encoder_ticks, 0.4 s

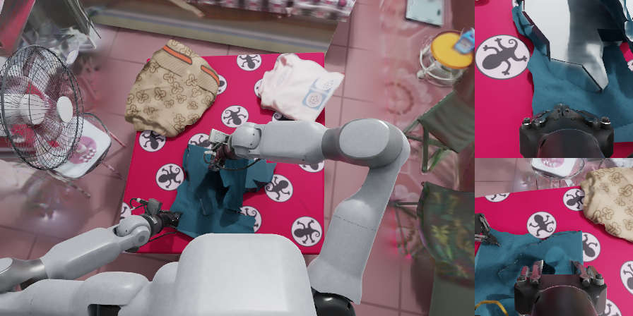R joints -130 -71 75 100 95 -23 -9, 445 74 193, 10 44 -89, 98 -20 1, 51. L joints 49 -15 35 -123 -79 22 -23, 279 195 31, 33 -33 -88, -40 -90 18, 0. Camera 79 -30 1277, 33 1 -94, 1 -100 0
567,1238,2903,3187,3129,1782,1949,51,2605,1880,2452,652,1144,2298,1791,0

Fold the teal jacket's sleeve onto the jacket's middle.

490,1142,2910,3090,3153,1758,1973,88,2606,1877,2454,655,1143,2302,1792,0
